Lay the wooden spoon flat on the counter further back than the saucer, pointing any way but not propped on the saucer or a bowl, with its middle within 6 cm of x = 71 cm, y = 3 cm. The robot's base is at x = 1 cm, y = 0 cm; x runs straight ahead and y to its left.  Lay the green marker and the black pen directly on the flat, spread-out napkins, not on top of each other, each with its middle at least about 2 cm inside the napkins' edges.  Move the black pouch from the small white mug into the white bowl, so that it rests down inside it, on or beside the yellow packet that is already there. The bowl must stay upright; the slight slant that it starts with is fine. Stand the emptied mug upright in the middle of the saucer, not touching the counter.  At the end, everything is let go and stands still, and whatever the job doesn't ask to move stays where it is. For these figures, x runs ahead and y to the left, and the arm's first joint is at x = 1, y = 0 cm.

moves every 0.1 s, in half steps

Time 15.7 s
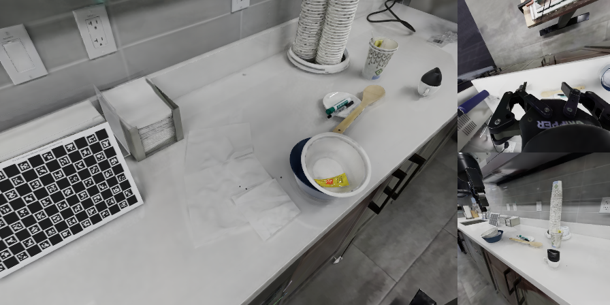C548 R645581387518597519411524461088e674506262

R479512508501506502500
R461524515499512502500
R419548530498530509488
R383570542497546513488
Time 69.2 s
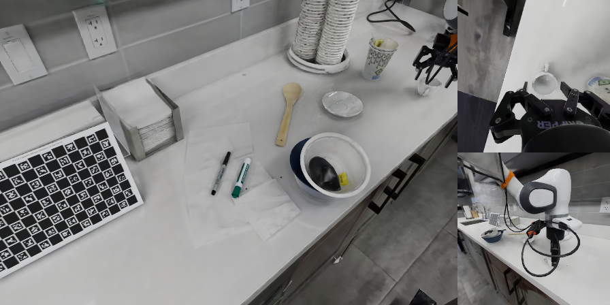C548 R664642452499600500412499547084e661521346

R498498494500500500460
R500498494500500500460
R500498494500500500460
R500498494500500500460
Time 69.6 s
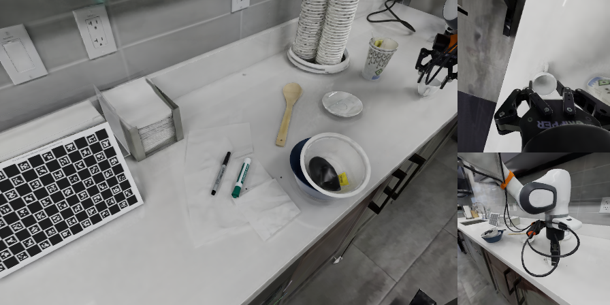C548 R664642451499600500412499547062e661521346

R500498494500500500460
R501498496500500500460
R501498496500500500460
R501498496500500500460
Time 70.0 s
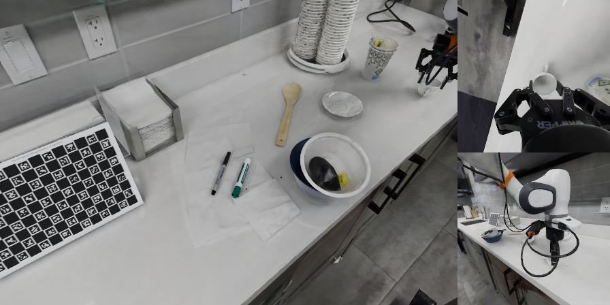C548 R664642451499600500412499547062e661520346

R499498498
R499498498
hold
hold
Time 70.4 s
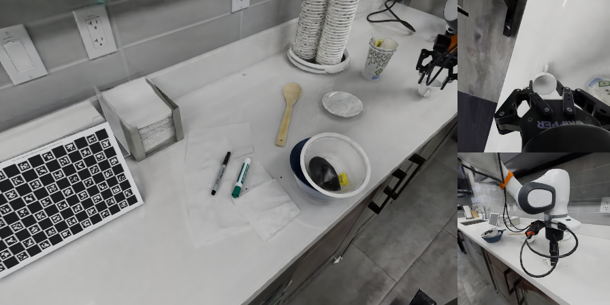C548 R664642451499600500412499547062e661520345

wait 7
R500480500
R498462501
R474434495
R448414485
R400420467
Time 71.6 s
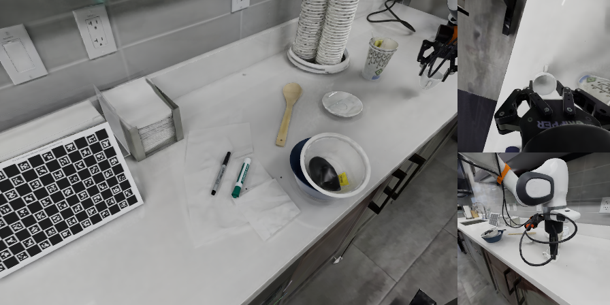C548 R660634451499600502411498546062e660517342

R361434455
R336460445494502500490
R328480439494502500490
R332492440495504497490
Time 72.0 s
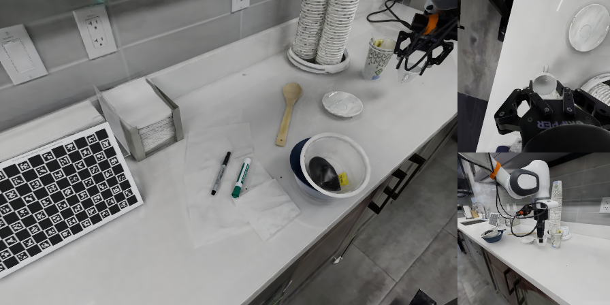C548 R634627445497600502411497546062e654513336

R341494442495504497490
R347494446497504495490
R348492450497504495490
R355506454496504493490
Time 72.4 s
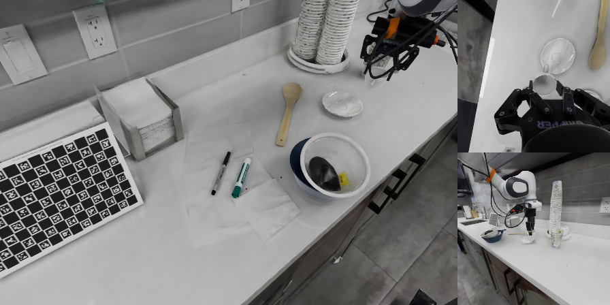C548 R607626437496600501411496546062e647512334

R360518457498504492490
R400542473498504492490
R433564491498504492490
R472570510498504494490
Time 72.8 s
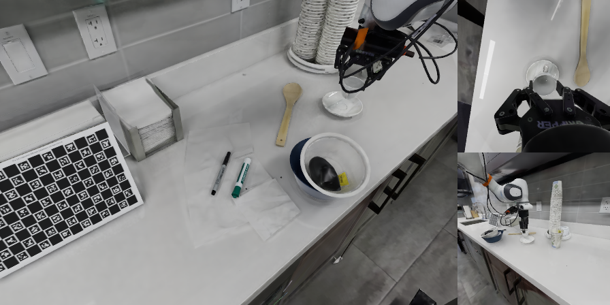C548 R590630429497600500411498546062e642513333

R493566521
R500550525
R502536524
R502520524
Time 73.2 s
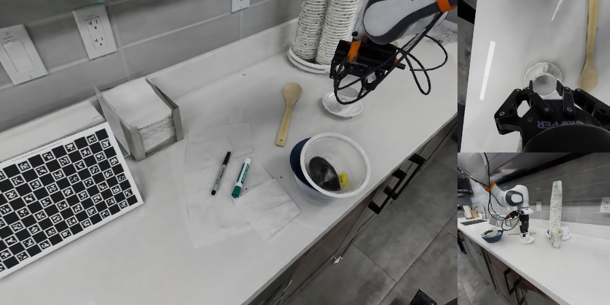C548 R589637429498600499411498546062e641516337

R502512524
R502508522
R502506522
R502508522
R502508522
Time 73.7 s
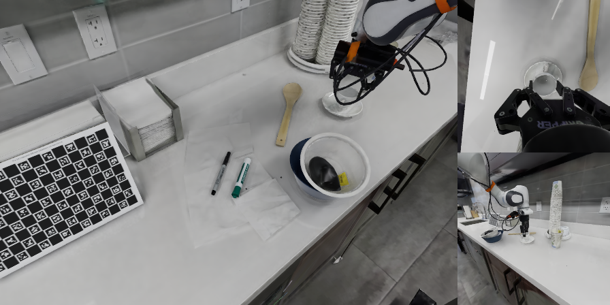C548 R590637430498600500412498547062e640516337

R501508518
R499508513
R500504506
hold
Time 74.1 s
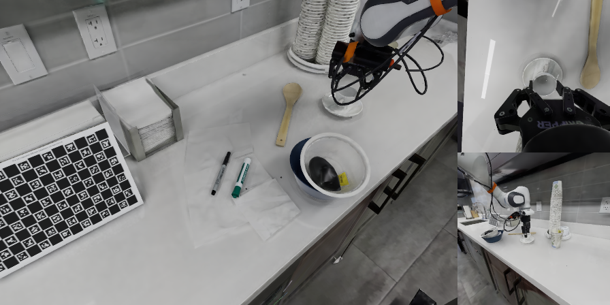C548 R590639432499600501412499548062e640518339

R497498497
R498496494
R500496494
R502498493
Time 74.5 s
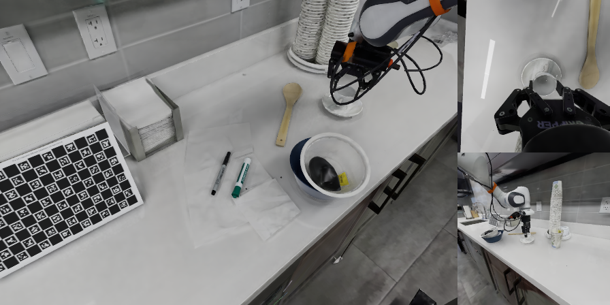C548 R589639433499600500412499548062e640518339

R505498495
R503496495
R503496497
R501496498
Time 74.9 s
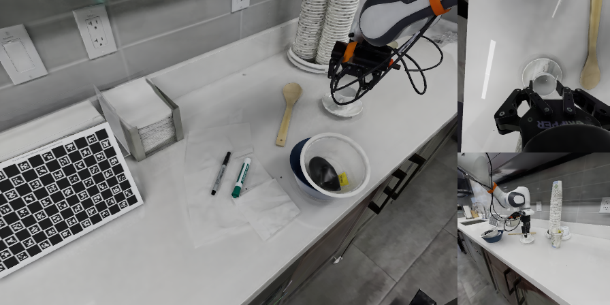C548 R590639432499600500412499548062e640518339

R501496498
R501496498
R501496498
R501496498
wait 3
